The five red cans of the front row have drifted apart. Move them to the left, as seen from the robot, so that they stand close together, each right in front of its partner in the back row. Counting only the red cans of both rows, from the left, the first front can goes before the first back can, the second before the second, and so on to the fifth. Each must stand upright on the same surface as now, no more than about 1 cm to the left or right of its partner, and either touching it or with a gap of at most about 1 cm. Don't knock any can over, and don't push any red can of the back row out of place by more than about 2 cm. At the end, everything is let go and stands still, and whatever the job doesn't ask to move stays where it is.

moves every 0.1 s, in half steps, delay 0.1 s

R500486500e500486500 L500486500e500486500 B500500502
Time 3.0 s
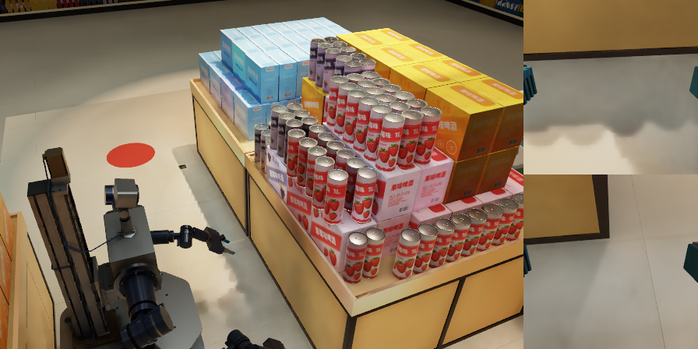C534 R539940537569568524532502405092e423897488 L455949725572565526534499406092e332900686 E500515

R498474499e498472499 L498474495e499472497
R498466499e498464499 L498466495e499464497
R498464499e498464499 L499466497e499464497
R498464499e498464499 L499466497e499464497
R498466499e498464499 L500464496e498464499
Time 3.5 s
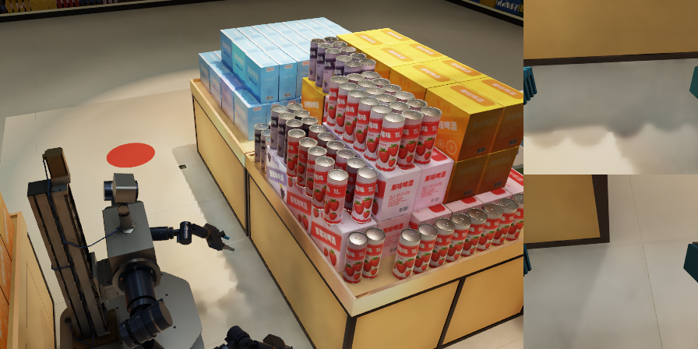C534 R539932537569568524532502405092e423890488 L455941725572565526534499406092e332893686 E500515

R498466499e498464499 L500464496e498464499
R498464499e498464499 L499466497e499464497
R498464499e500464500 L499466497e499464497
R498466499e500464500 L500466496e498464499
R498466499e500464500 L500466496e498464499
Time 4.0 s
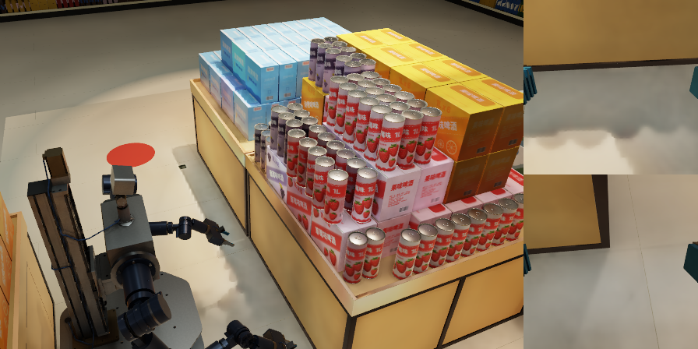C534 R539923537569568524532502405092e423881488 L455932725572565526534499406092e332885686 E500515

R500464500e500464500 L499466497e499464497
R500464500e500464500 L497466497e499464497
R497466501e498464499 L500464496e498464499
R498466499e498464499 L500464496e498462499
R498464499e498464499 L499466497e499462497
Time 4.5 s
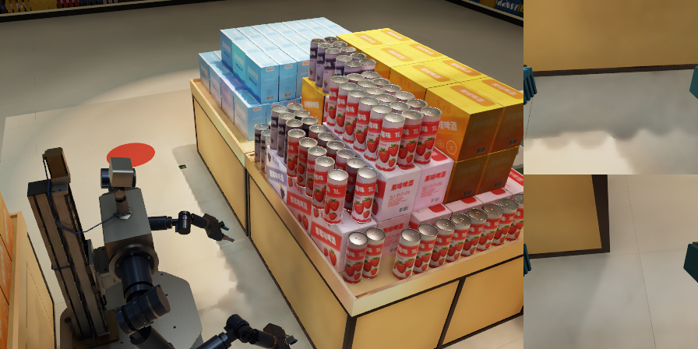C534 R539914537569568524532502405092e423873488 L455924725572565526534499406092e332876686 E500515

R498464499e498464499 L499466497e499464497
R498464499e498464499 L499464497e499464497
R498466499e498464499 L500464496e498464499
R498476499e498476499 L500478496e498476499
R498490499e500490500 L499492497e499490497
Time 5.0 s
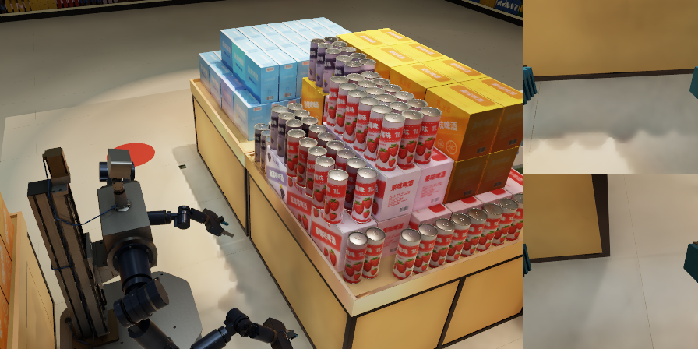C534 R539906537569568524531502405092e423865488 L455916725571565526534499406092e332869686 E500515

Re498496499 Le499496497
Re498496499 L497500497e498496499
Re498496499 L500500496e498496499
Re500496500 L500500496e499496497
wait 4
R497488509501500498484
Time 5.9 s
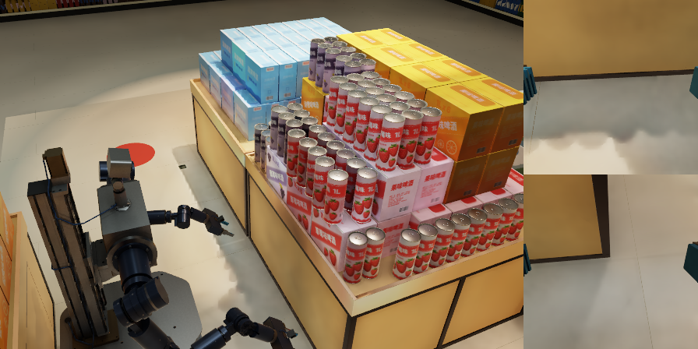C534 R539906537569568524532502405092e423865488 L455916725571565526534499406092e332868686 E500515

R491478518501500496484
R484462530503500492494e499498487
R480450544503500491500e499496485
R476436553502498488500
R471424562503500486500
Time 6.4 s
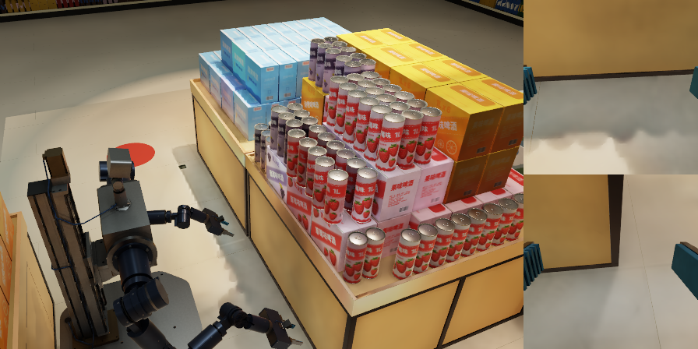C534 R535895545574562525532501405077e421865489 L455916725571565526534499406092e332868686 E500515

R465416572506500485500
R466412575506498483500e484500537
R465412577506498483500e488498538
R464412574506500483500
R464412574506500483500
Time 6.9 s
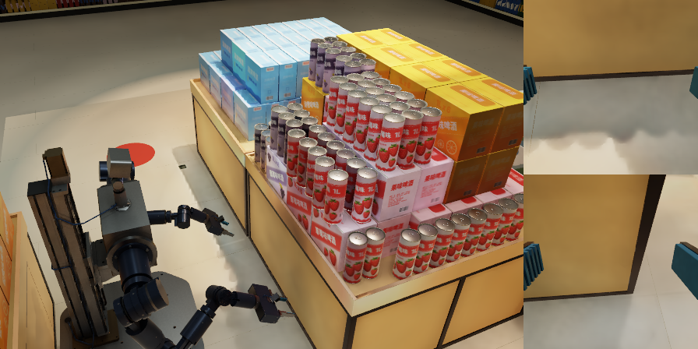C534 R526872565583548529532501405077e417865499 L455916725571565526534499406092e332868686 E500515

R466412575506500483500
R465410577506500483500
R463410576506498485500
R464410574506498485500
R466408575506500483500
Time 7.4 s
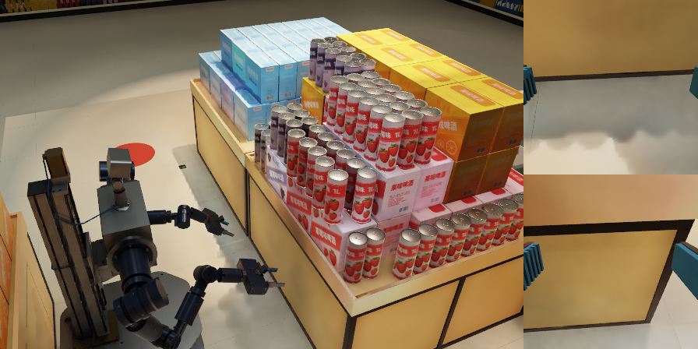C534 R516849584588534532533501406077e415862514 L455916725571565526534499406092e332868686 E500515

R466410575506500483500
R465410577506500483500e526474546
R465408577506498483500e537470544
R467408573504498482500
R464408574504500482500
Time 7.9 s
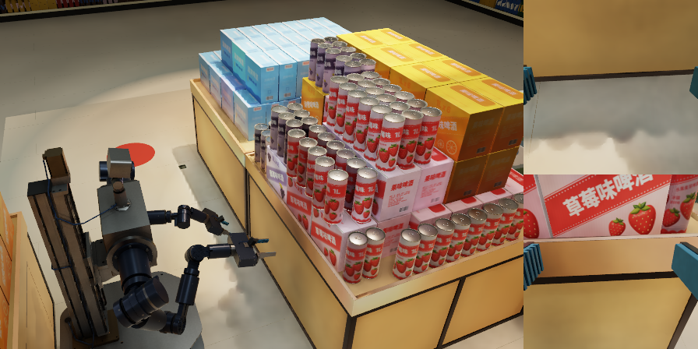C534 R507826604592518534534501406077e419855528 L455916725571565526534499406092e332868686 E500515

R463408576506500483500
R465414570506500483500e545452546
R470420564506500485500e554450539
R477432551502498488500
R480444544502498490500
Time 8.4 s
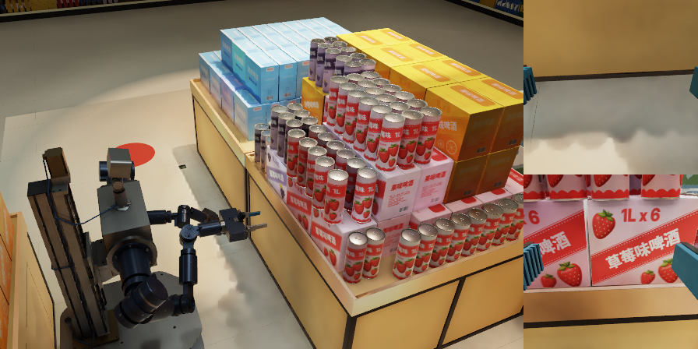C534 R499805622594504534534500406077e426844540 L455916725571565526534499406092e332868686 E500515

R484458532503500492500e530464522
R487470523502500494500e538468514
R494482511
R499494502
hold
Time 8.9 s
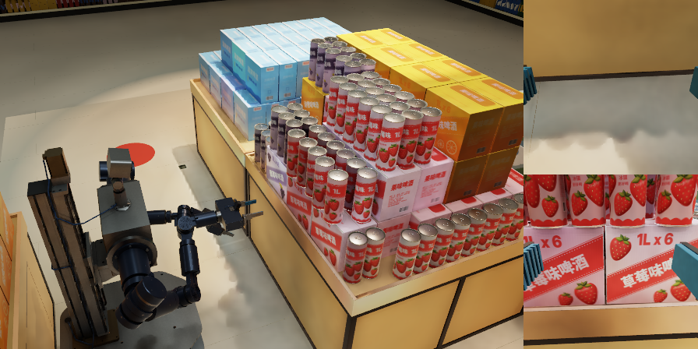C534 R495798627594500535535500406077e430838545 L455916725571565526534499406092e332868687 E500515

hold
B503504500
B506508500
B508512500
B511515500
B512516500
B512516500
B513517500
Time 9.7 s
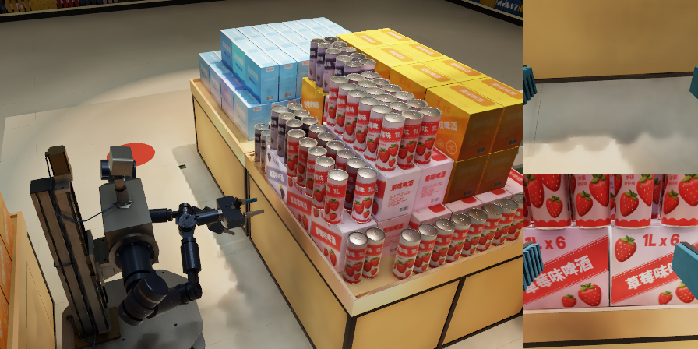C534 R497798632594500535535500406077e431838549 L456916730571565526534499406092e333868691 E500515

B512517500
B513517500
B513517500
B513516500
B513516500
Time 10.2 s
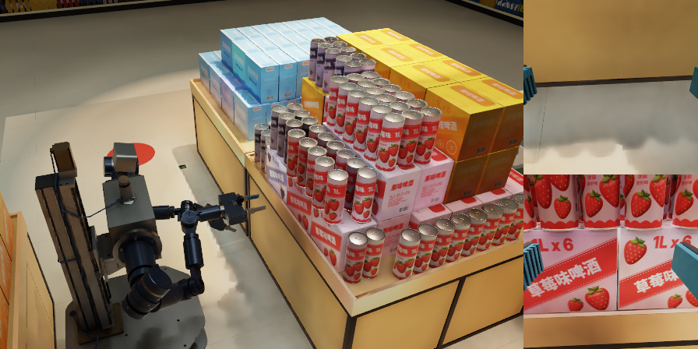C534 R499798638594500535535500406077e433838555 L458916736571565526534499406092e335868697 E500515

B512516500
B512516500
B512516500
B512516500
B513516500
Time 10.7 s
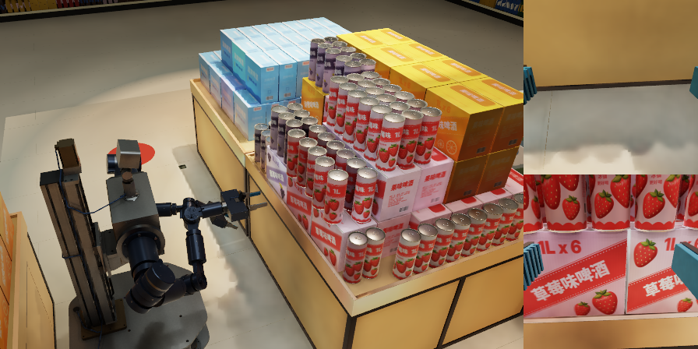C534 R500798644594500535535500406077e435838561 L459916741571565526534499406092e337868703 E500515

B513517500
B513517500
B513517500
B512517500
B512516500
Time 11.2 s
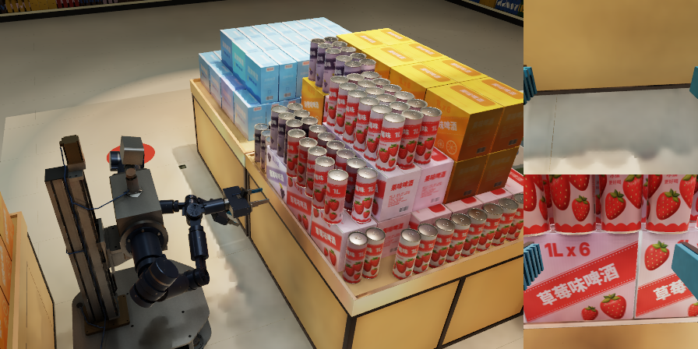C534 R502798650594500535535500406077e437838567 L461916747571565526534499406092e338868708 E500515

B512516500
B512516500
B513516500
B513516500
B513517500
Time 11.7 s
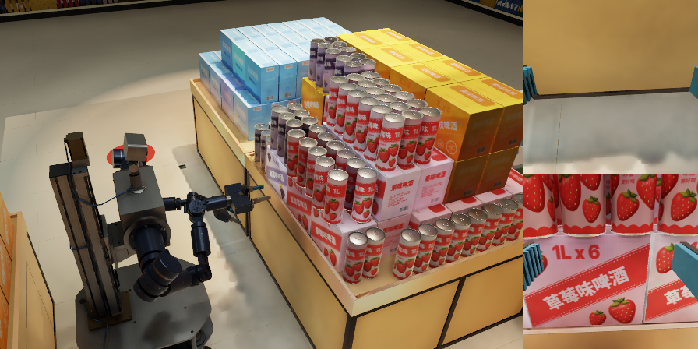C534 R504798655594500535535500406077e438838572 L463916753571565526534499406092e340868714 E500515

B513517500
B512517500
B512517500
B512516500
B512516500
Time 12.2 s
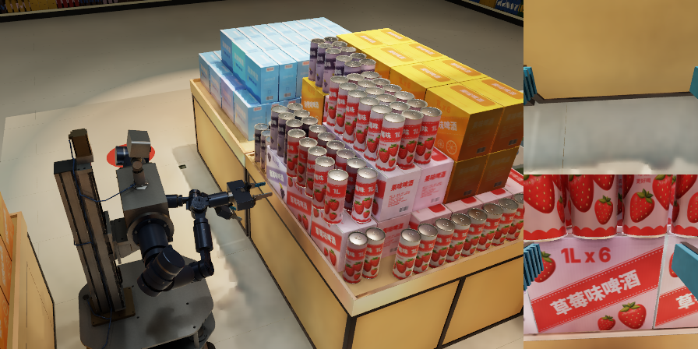C534 R506798661594500535535500406077e440838578 L465916759571565526534499406092e342868720 E500515

B513516500
B513516500
B513516500
B513517500
B512517500
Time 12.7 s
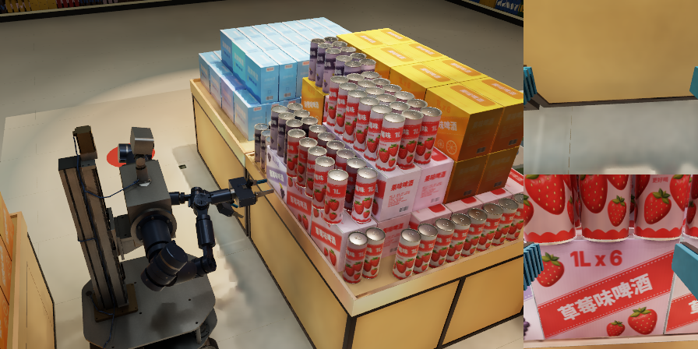C534 R507798667594500535535500406077e442838584 L467916765571565526534499406092e344868726 E500515

B512517500
B512516500
B513516500
B513516500
B513516500
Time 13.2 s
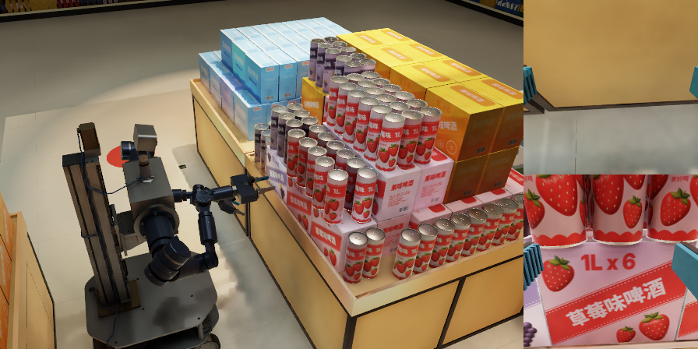C534 R509798673594500535535500406077e444838590 L468916771571565526534499406092e345868732 E500515

B513517500
B512517500
B512517500
B512517500
B513516500
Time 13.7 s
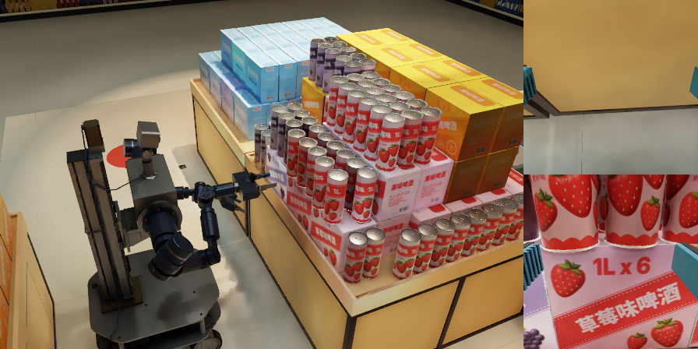C534 R511798679594500535535500406077e445838596 L470916777571565526534499406092e347868738 E500515

B513516500
B513516500
B513516500
B512516500
B512517500
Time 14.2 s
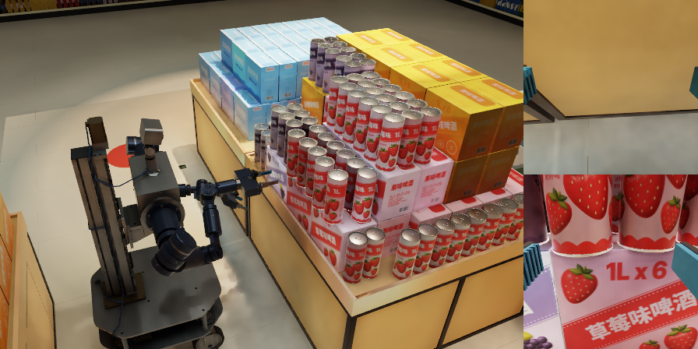C534 R513798685594500535535500406077e447838602 L472916783571565526534499406092e349868744 E500515

B512517500
B512517500
B513516500
B513516500
B513516500
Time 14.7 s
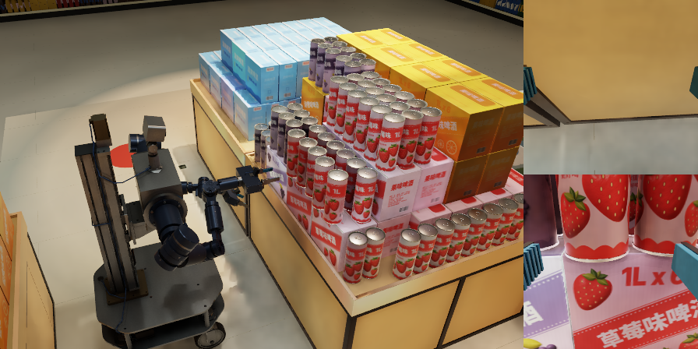C534 R514798691594500535535500406077e449838608 L474916788571565526534499406092e351868749 E500515

B510512500
B507509500
B504505500
hold
hold
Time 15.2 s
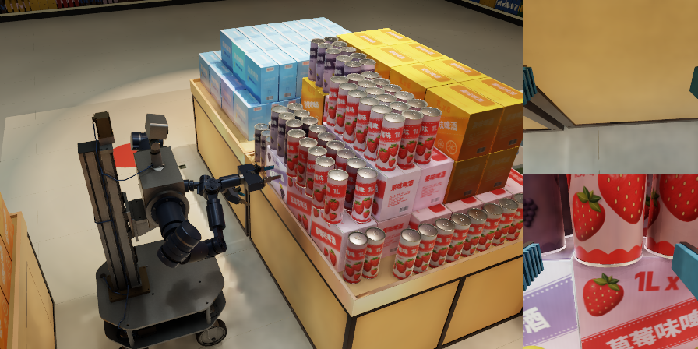C534 R516798694594500535535500406077e450838611 L475916792571565526534499406092e352868753 E500515

hold
hold
R514494507502500501479
R527490514502500501479
R541490517500500500492
R551492519e554462499
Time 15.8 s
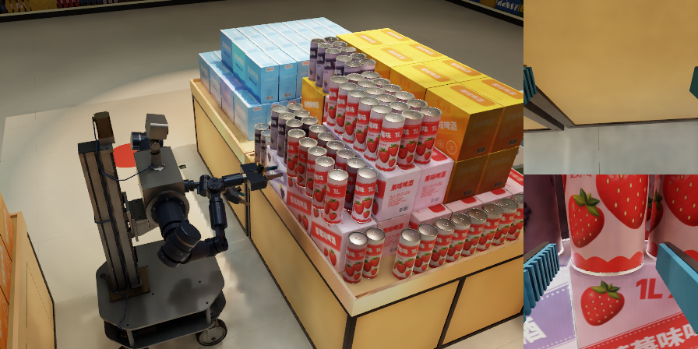C534 R521797696594500535535500406057e453836612 L475916792571565526534499406092e352868753 E500515

R547494517e555462497
R543494511
R528496510
R521498508
R515500510e520480499
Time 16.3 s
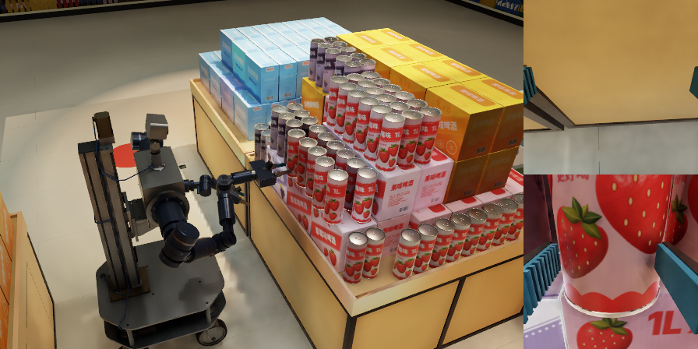C534 R530796700594500535535500406056e461829612 L475916792571565526534499406092e352868753 E500515

R515498512e521478501
R517498511
R515498512
R514498514
R515498512
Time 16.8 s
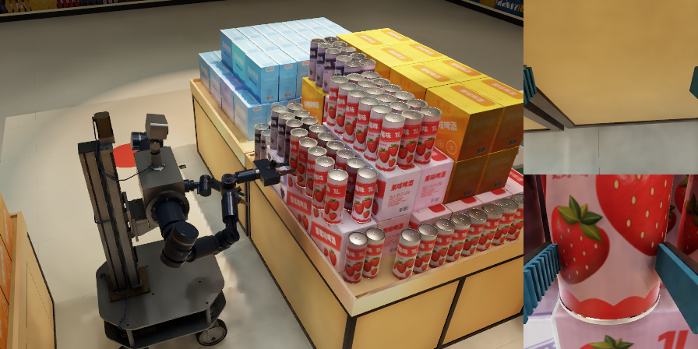C534 R535797703594500535535500406056e464826613 L475916792571565526534499406092e352868753 E500515

R515498512
R515500512
R508498507
Re509490499
Re508492496
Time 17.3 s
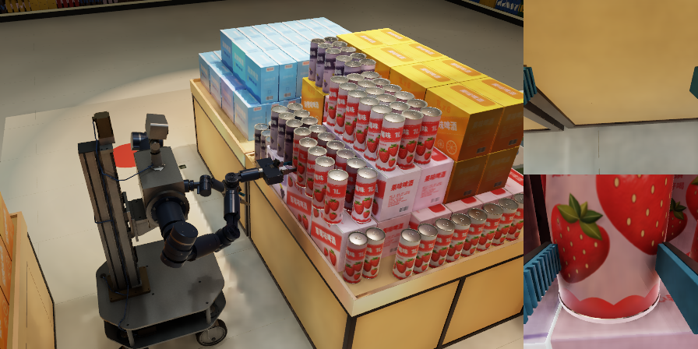C534 R537797705594500534534501406056e464823614 L475916792571565526534499406092e352868753 E500515

hold
hold
hold
R483500494
R467500486
R459500455501508498500
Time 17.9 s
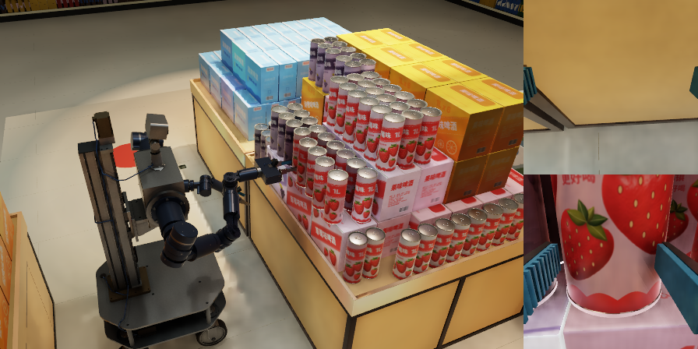C534 R533796704594500535535501406056e464824613 L475916792571565526534499406092e352868753 E500515

R457500431501514498500
R487502414500518500500
R516502404499520502500
R523502419499516502533
R521500442500512500533
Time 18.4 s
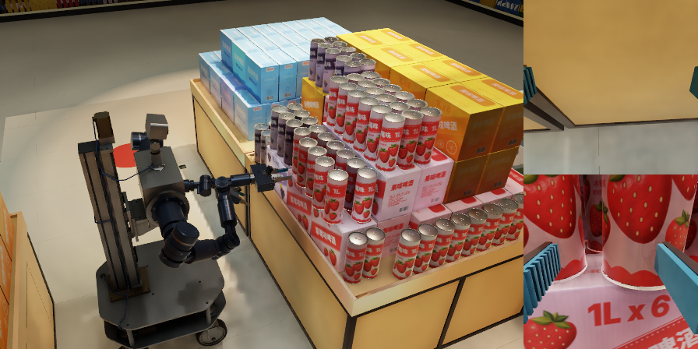C534 R531796683598499521521501402073e464830609 L475916792571565526534499406092e352868753 E500515

R511500470500506500517e516498487
R503500492e511494493
hold
hold
hold
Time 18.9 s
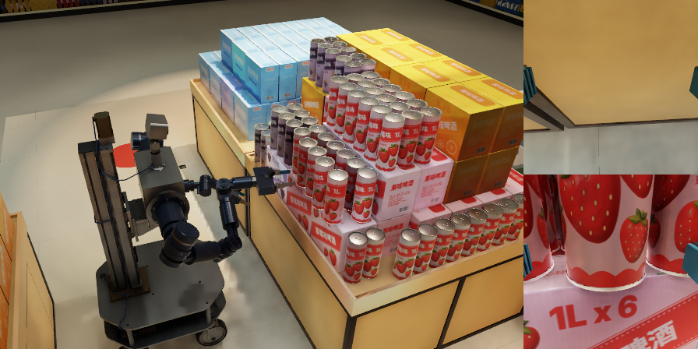C534 R533796679598499518518501402090e467830606 L475916792571565526534499406092e352868753 E500515

R513498505
R527498508
R539498510
R549498512
R543498510
R536498507
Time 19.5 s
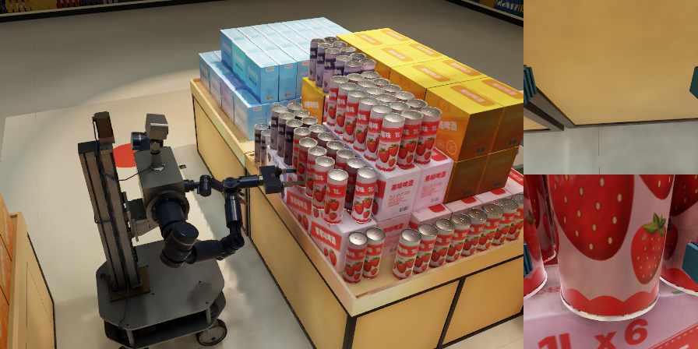C534 R542796682598499518518501402090e469828606 L475916792571565526534499406092e352868753 E500515

R528498506
R520498503
R511498500500500500474
R505498498500500500474
R502500501500500500489
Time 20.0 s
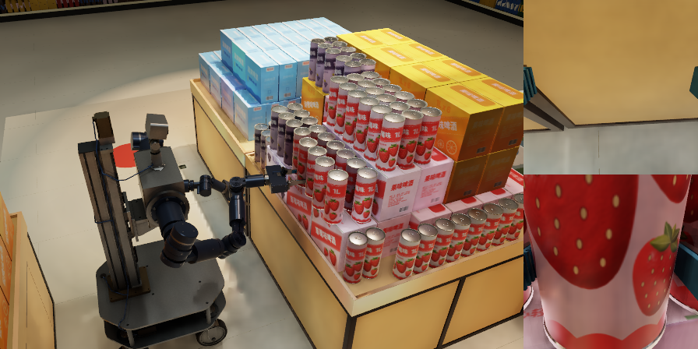C534 R547796683598499518518500402077e471826606 L475916792571565526534499406092e352868753 E500515

R502500501500500500489
R500498500500500500489
hold
R501500503500494500490
R504500508499486502490
R507498511500476500490
R508498514500468500490
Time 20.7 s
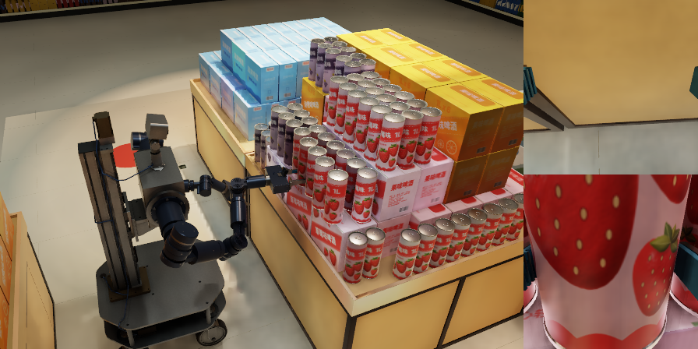C534 R547796684596500528528500404077e473829601 L475916792571565526534499406092e352868753 E500515

R510500514500464500490
R511500517500462500490e516528440
R510500514500466500490e510524450
R508500514500472500490
R505500510500480500490
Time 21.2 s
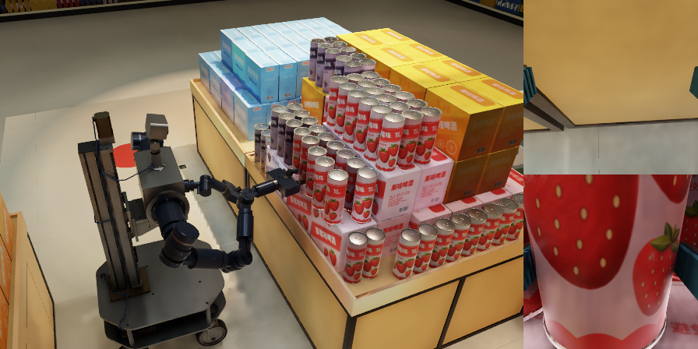C534 R550796688583500556556500417077e478834588 L475916792572565525534499406092e352868753 E500515

R504500506500486500490
R503500503500492500490
R500498500
hold
Re493504506
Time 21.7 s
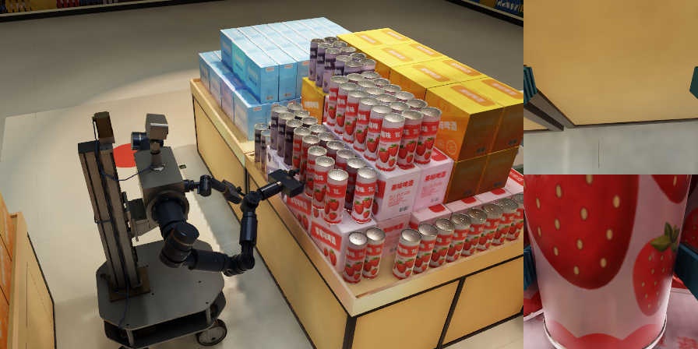C534 R551796689579500562562500421077e480834583 L475916792572565525534499406092e352868753 E500515

Re493504506
hold
hold
hold
R501500496500500500514
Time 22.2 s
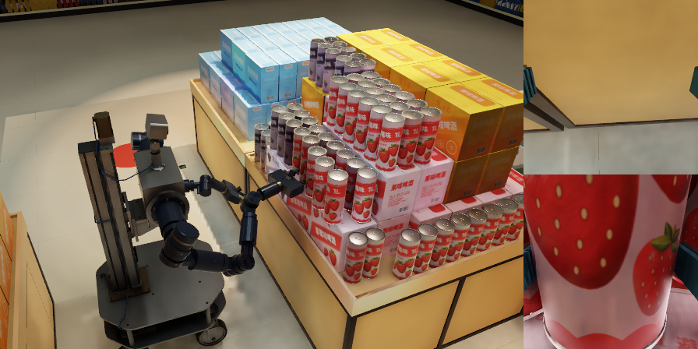C534 R551796689578500562562500422077e480835583 L475916792572565526534499406092e352868753 E500515

R505500493
R488500485502500501496
R470498476502500501492
R450500456499508502500
R432502441499516502500e457542507
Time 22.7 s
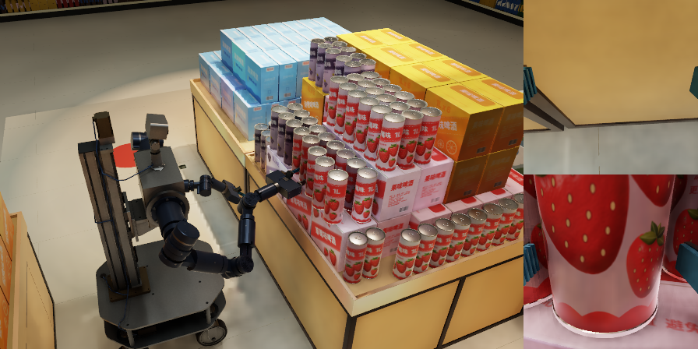C534 R545796683580500560560500420082e477839582 L475916792571565526534499406092e352868753 E500515

R425502425502522501500e443546515
R426502417502526501500
R483500419500526500508
R539500423502526501508
R556498446502520501500
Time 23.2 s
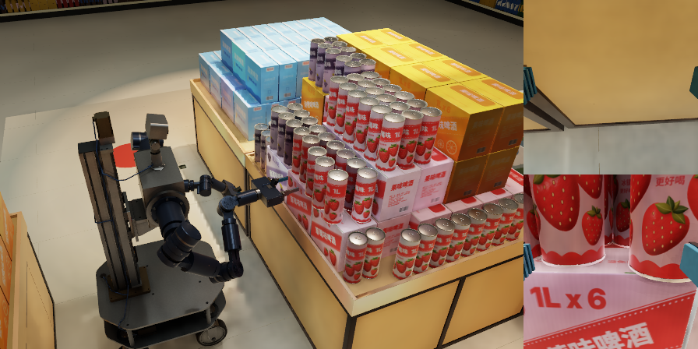C534 R536796663591499541541500409089e469846583 L475916792571565526534499406092e352868753 E500515

R552498474500514500500
R529498491500508500500
R507498498
hold
hold
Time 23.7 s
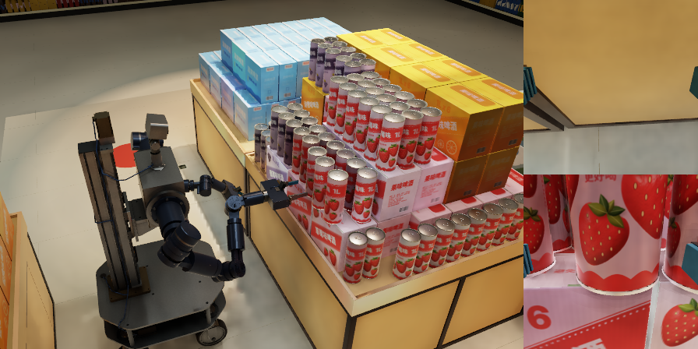C534 R543796659594499535535500406089e471843585 L475916792571565526534499406092e352868753 E500515

hold
R510498508502508501500
R520498516502518501500
R530496517500526500500
R539494515500532500500
R536494511500518500500
R529494508
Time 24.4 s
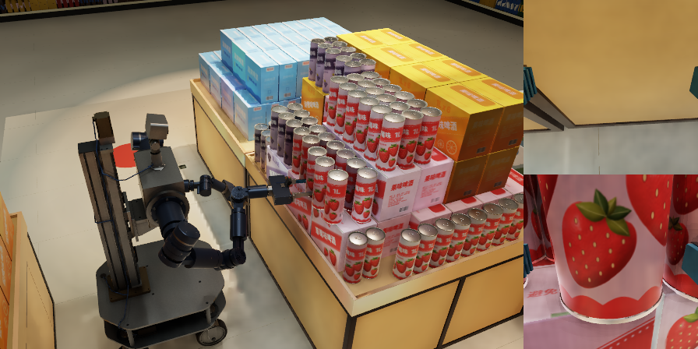C534 R551796664599500515515501401089e471838594 L475916792571565526534499406092e352868753 E500515

R521498506
R518498504
R511498500500500500475
R506498496500500500475
R503500499500500500489
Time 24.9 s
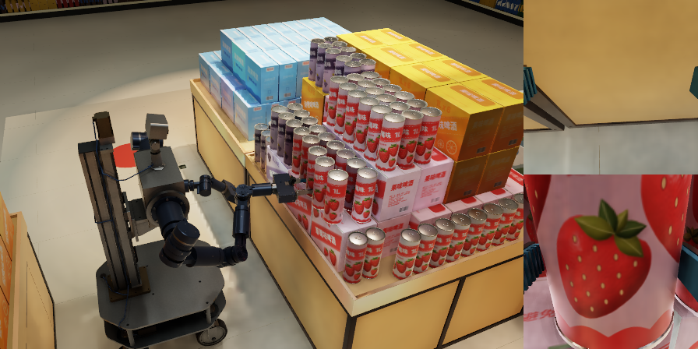C534 R555796664599500515515501401076e473836595 L475916792571565526534499406092e352868753 E500515

R501500498500500500490
R500500500500500500489
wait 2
R501498503500494500490
R502498505498488499490
R505498510498476499490
R505500515500466500490
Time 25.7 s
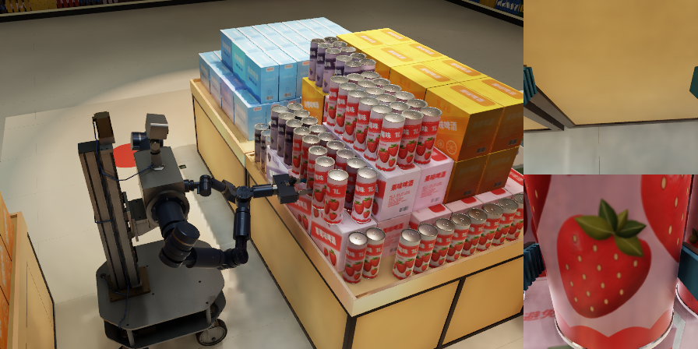C534 R556796665597500525525500403076e474837590 L475916792571565526534499406092e352868753 E500515

R507500515500464500490
R507500515500464500490
R507498515500466500490
R506498513500470500490
R505500508500480500490e508502467
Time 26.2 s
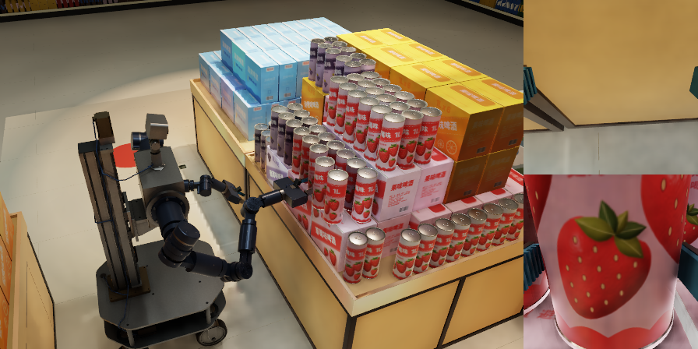C534 R558796668584500554554500416076e479840576 L475916792572565525534499406092e352868753 E500515

R502500505500486500490e503502480
R501500503500492500490
hold
hold
hold
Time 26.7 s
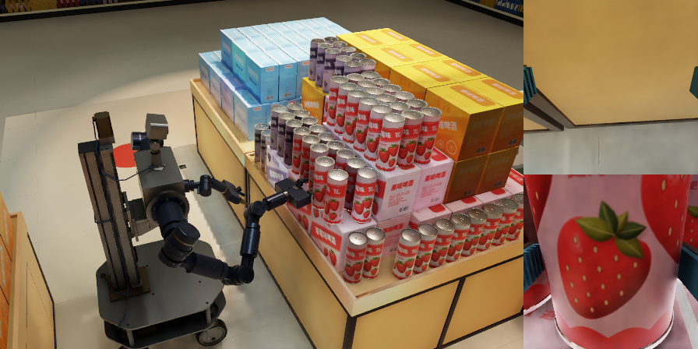C534 R558796669581500559559501419076e480840571 L475916792572565525534499406092e352868753 E500515

R501498498500500500514
R502498494
R490500486500500500496
R478500479501500498491
R459500466500502500500
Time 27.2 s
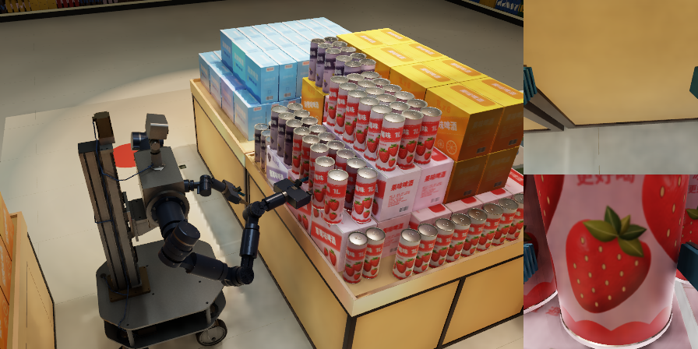C534 R556795667580499560560501420082e478842569 L475916792571565526534499406092e352868753 E500515

R443500453
R430502440500504500500
R426502430500506500500
R445502418500506500508
R466502408500504500508
